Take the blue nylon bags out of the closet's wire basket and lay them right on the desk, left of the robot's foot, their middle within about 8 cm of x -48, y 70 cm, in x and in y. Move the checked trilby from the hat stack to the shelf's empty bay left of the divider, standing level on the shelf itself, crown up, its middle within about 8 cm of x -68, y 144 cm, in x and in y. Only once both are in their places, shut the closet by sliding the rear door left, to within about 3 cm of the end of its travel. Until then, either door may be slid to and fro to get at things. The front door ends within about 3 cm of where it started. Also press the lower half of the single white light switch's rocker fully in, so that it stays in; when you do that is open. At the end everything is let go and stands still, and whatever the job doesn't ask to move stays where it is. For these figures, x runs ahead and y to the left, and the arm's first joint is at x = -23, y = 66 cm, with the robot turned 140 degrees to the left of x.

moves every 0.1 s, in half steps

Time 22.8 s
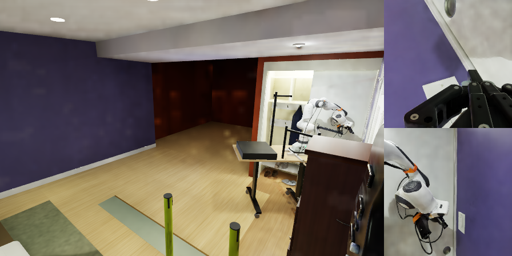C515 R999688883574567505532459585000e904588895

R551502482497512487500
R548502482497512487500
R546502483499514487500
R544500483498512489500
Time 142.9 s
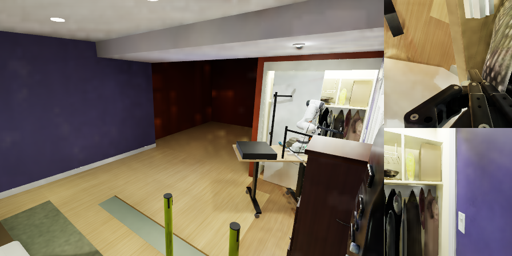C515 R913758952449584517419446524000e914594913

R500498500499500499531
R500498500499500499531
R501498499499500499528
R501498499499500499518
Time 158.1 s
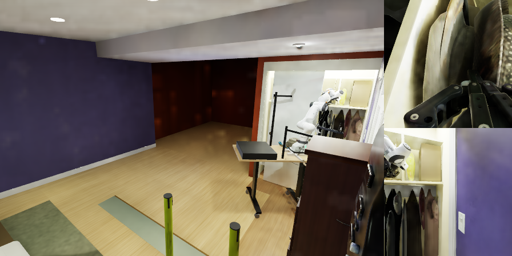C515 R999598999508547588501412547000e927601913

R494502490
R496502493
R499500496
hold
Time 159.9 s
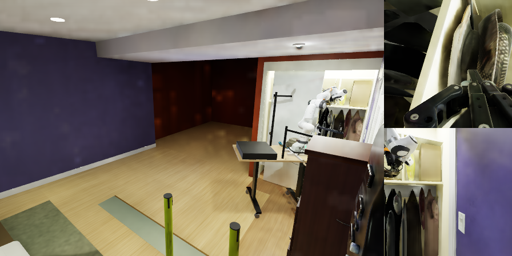C515 R999594999507547588501412547000e912591903

R482498404504500502500
R482496401
R481494410506500500500
R483494435
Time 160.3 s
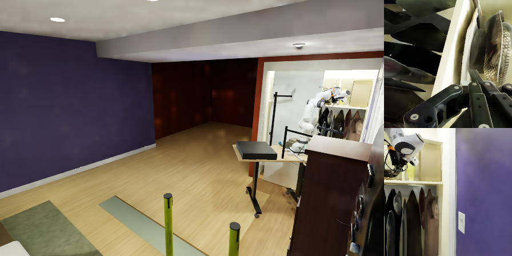C515 R999595991507545589502411545000e906589899

R485492447
R486492457
R488490462
R491488465503500500500
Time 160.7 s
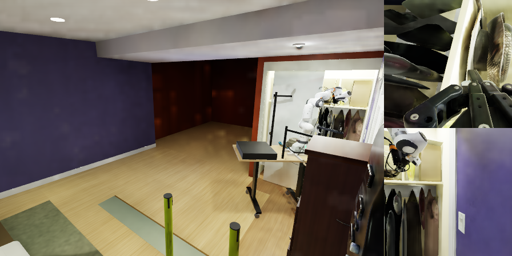C515 R999596984507545589503410545000e902588898

R493488471
R494488476
R496488480
R497486481503498500500
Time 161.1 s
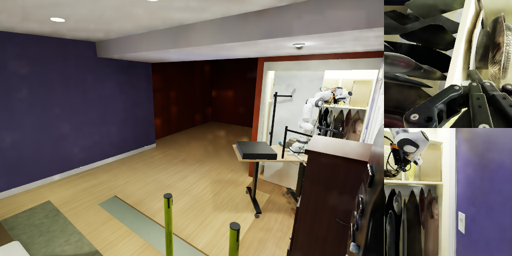C515 R999596980507544589503410544000e900587897

R497486481
R497484481
R498484489
R498484494
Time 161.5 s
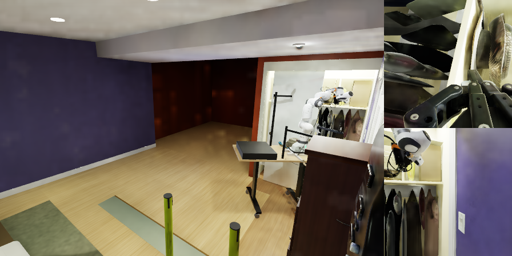C515 R999596978507544590503410544000e900587897

R499484499
R500484500
R501484501
R501484501
R501486501
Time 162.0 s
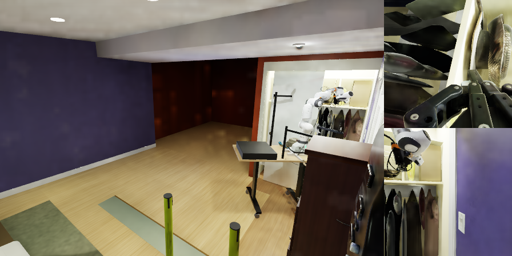C515 R999596977507544590503410543000e899587897

R501488501
R503490503
R504492504
R504496504
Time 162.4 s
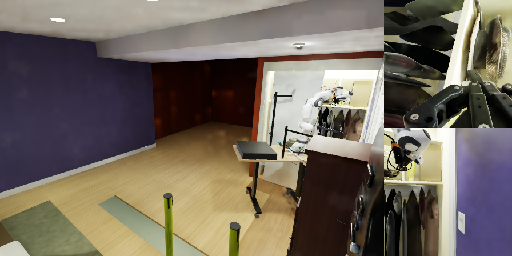C515 R999594977507543590502410543000e899587897

R505498503
R505500503
R505502503
R505502503
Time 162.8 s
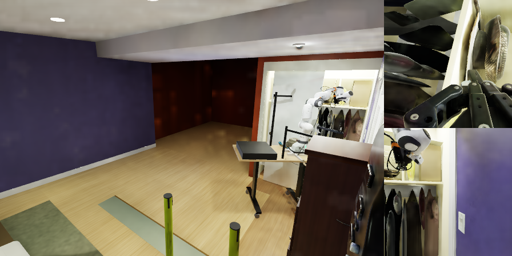C515 R999594977507543590502410543000e899587897

R504502502
hold
hold
hold
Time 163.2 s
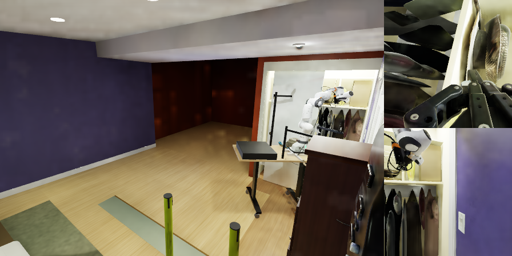C515 R999594978506543590502410543000e900587897

hold
hold
hold
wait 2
R488528487490498501500
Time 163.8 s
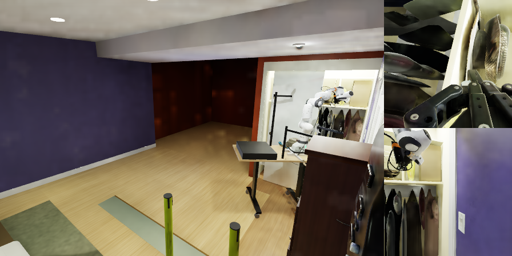C515 R999594978506543590503410543000e900587897

R476552470480496502500
R467574457472494501500
R468570461474496501500
R463574458472496501500
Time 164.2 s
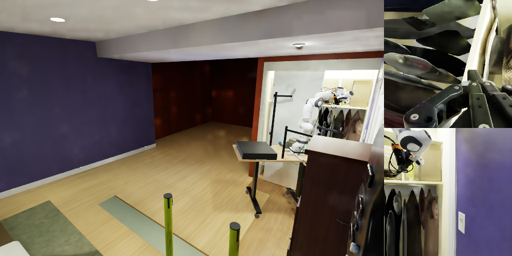C515 R999602974502552585502415552000e900587896

R456580453469496501500
R449588446465494499500
R453572453472496498500
R452574452472496498500
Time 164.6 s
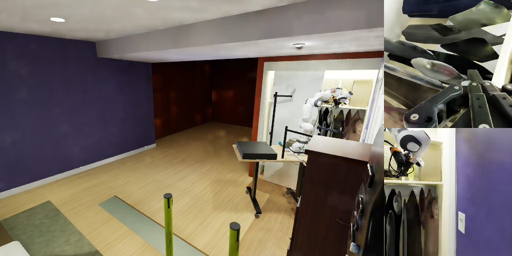C515 R999612968499564577502423564000e898587896

R451580447469494498500
R447588443466492498500
R453574450472492498500
R453576450470492497500
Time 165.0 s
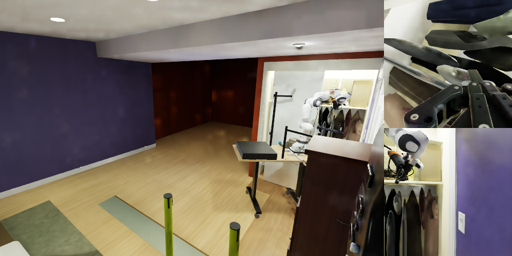C515 R999622962496574567502433574000e895586896

R452580449469492498500
R447588446466490498500
R452574455470490497500
R449576457470490497500
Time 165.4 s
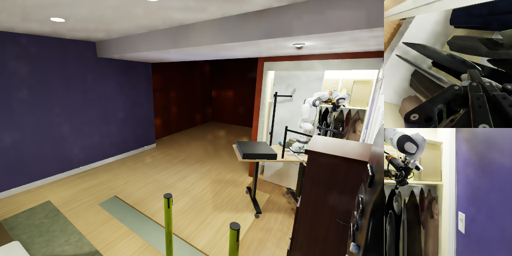C515 R999633956492583555500444583000e892586897

R446580454469488495500
R441586451466488495500
R449574457472488495500
R446574463472488493500
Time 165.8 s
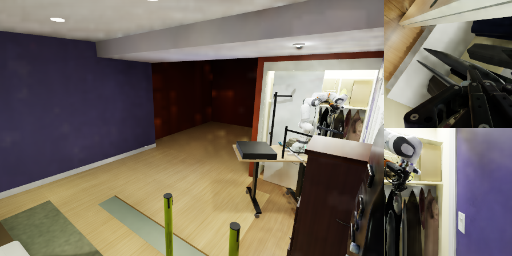C515 R999643951489590543496456590000e889585897

R441578464471484491500
R437586462468482491500
R445572468474484491500
R441572475475482487500
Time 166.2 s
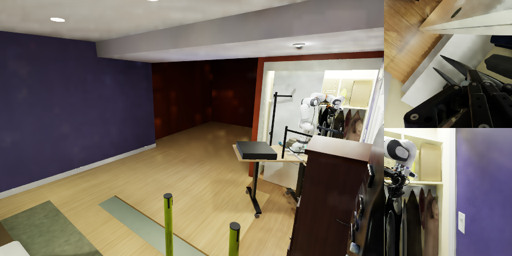C515 R992653947486594531490468594000e884585898

R435572478475478487500
R426580477474476486500
R435568481477478486500
R430566484480476486500
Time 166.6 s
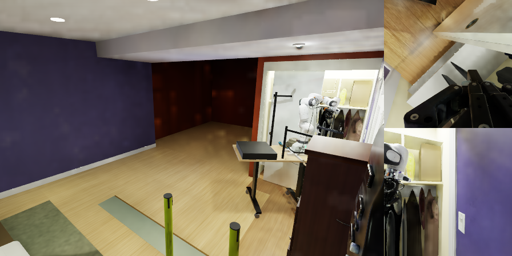C515 R983661946486597520481478596000e878585899

R426564488481472485500
R418570489480470483500
R431560489481474485500
R428560489483472483500
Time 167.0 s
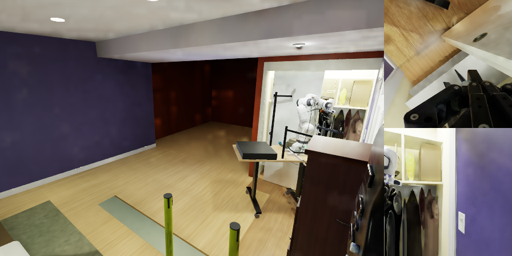C515 R973669948487598511469485594000e870586899

R427558493483470483500
R421562495483466483500
R434554492485472484500
R431556492485470484500
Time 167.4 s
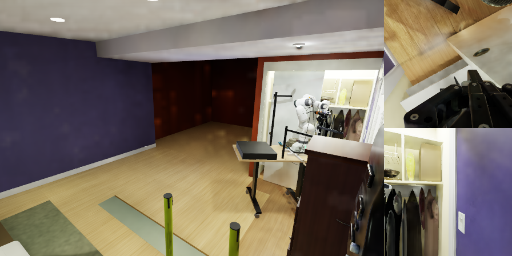C515 R962675951489599504456492590000e862588899

R430558490484468482500
R424562493484466482500
R438554491485472484500
R437554489485470484500
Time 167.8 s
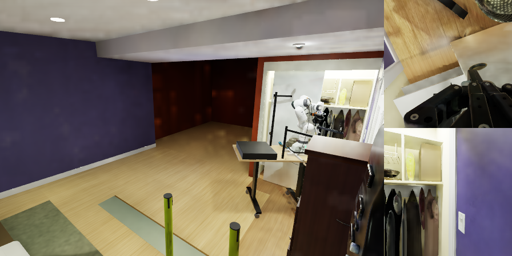C515 R952682954493600497444498583000e855590897

R437556489485468484500
R431560492484466482500
R445552490487470482500
R442550492488470484500
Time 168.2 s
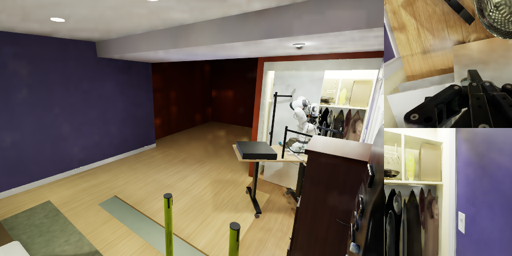C515 R942688957497600492435504576000e849592894

R441548496488468484500
R433552503488464484500
R448546501492470485500
R446542505495470486500
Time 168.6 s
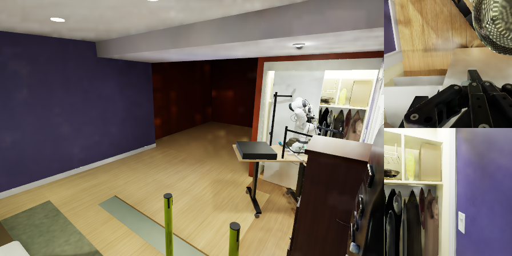C515 R930693960503599486423511563000e844594890

R443538511497470487500
R435538520498466489500
R447534515499470490500
R447532518499470490500
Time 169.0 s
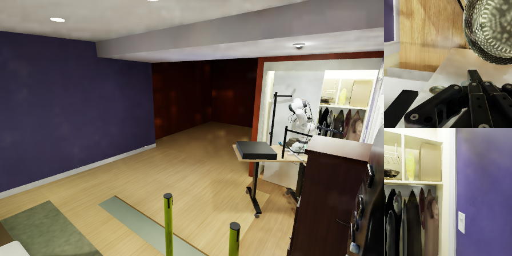C515 R920696965509599485415515551000e842596886

R446532524499470490500
R439532530502466490500
R450530523501470492500
R449528527502470493500
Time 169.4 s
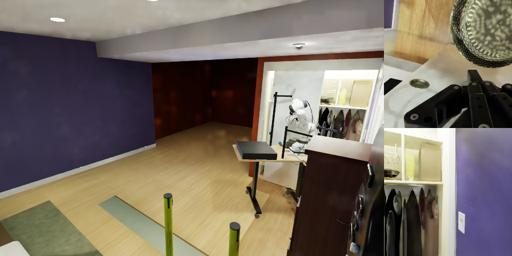C515 R910698972513598486409518538000e841597883

R449528530502468493500
R442530538502466493500
R453528531500470494500
R450528537500470497500
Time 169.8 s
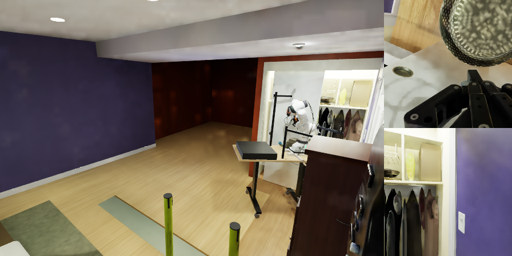C515 R900700977519598489405521525000e841597880

R446526545500468500500
R437528553501464501500
R452526542500470503500
R451528544498468504500
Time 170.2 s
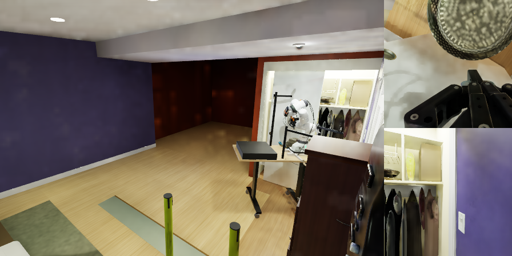C515 R891702984520598493403521511000e844596882

R450528549500464506500
R449530554498462507500
R444530560497458508500
R444532563497456511500
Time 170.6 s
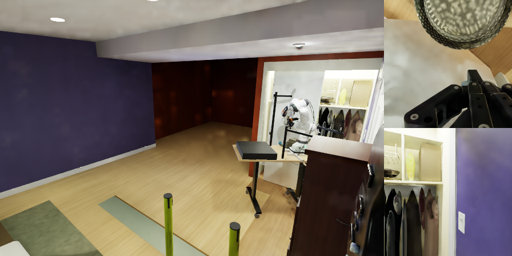C515 R881704992517598496402517494000e848593886

R455530558497460508500
R458530561497458511500
R459530566495456512500
R467528559497460511500
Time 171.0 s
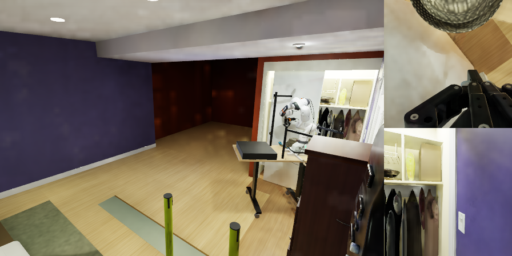C515 R873706999513599498403513478000e854590893

R461530564497458511500
R456530568497456511500
R457528563497458511500
R451522568499458511500
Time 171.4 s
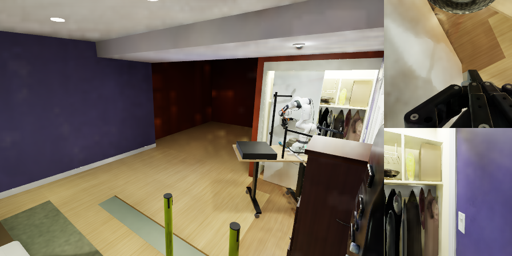C515 R865708999510600499410508458000e866588904

R446518572504458510500
R442514573505460509500
R433506575510464505500
R429498577514468501500
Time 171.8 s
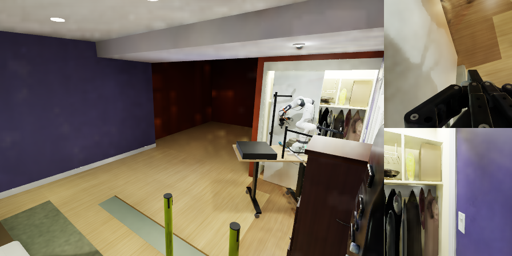C515 R859708999510599505419511442000e882588915

R426494574517470498500
R428484569522474489500
R432476568528476480500
R446476553525482480500
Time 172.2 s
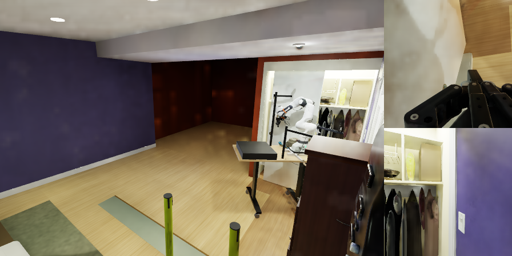C515 R850705999514598517427522435000e889591923

R449468554530484476500
R451460557536484471500
R448452565539484465500
R444450566540484464500
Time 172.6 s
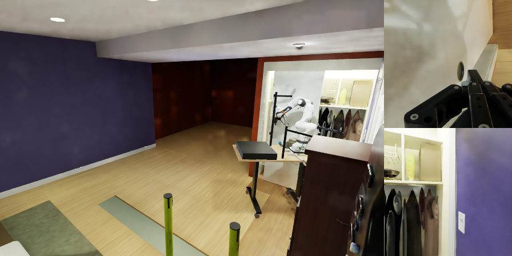C515 R843698999527589536436544438000e885592926

R442448567540486464500
R442448570540486464500
R442450570540486464500
R440450572540486464500
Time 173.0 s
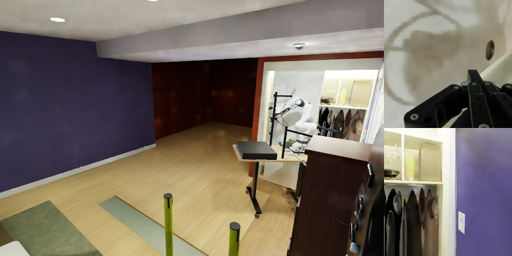C515 R835689999540573556449568448000e881595932

R439452573540486464500
R436452573539484463500
R433452573539484463500
R432452574539484463500
